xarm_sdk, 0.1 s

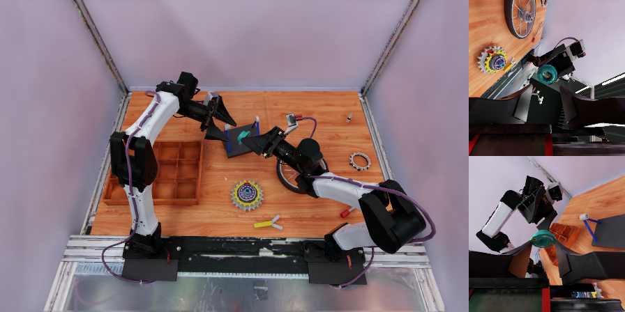R 294 -15 244, 61 79 12, 52 -28 -81, 54. L 320 47 255, -16 -92 -37, 26 -39 88, 65. Camera -181 8 936, 51 3 -86, 2 -100 -2
right.set_servo_cartesian([293.5, -15.5, 243.5, -81.7, -35.1, -42.4])
right.set_gripper_position(516)
left.set_servo_cartesian([320.4, 46.8, 255.0, 112.5, 17.4, -2.6])
left.set_gripper_position(624)

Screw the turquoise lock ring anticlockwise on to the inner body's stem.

right.set_gripper_position(127)
left.set_servo_cartesian([318.5, 47.3, 255.9, 111.4, 18.1, -3.3])
left.set_gripper_position(618)
